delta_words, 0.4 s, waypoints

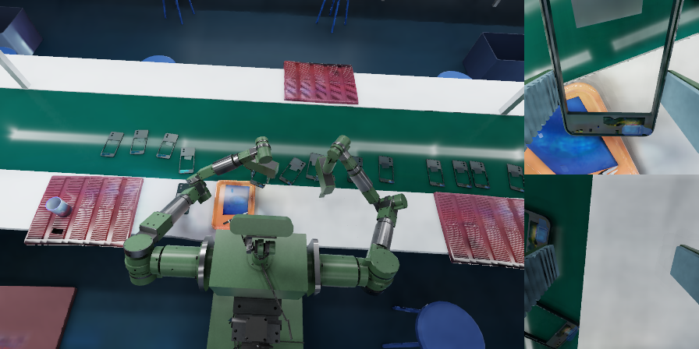R 304 1194 621, 0 100 0, 12 0 -99, 86. L 19 1182 663, 0 100 -1, 91 0 -41, 74. Camera 1247, 2 87 50, 100 -2 0

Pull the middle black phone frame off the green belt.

R right 0 close 1 L right 27 down 14 near 32 cw 27 close 16
